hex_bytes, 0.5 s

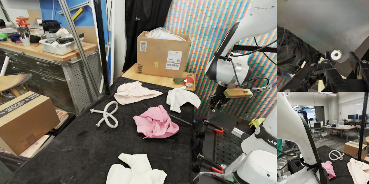R 502 537 639, -1 100 -1, -99 -1 -17, 34. Camera 540, 2 56 83, 100 -4 0

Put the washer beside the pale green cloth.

7EC8008388018097F7973
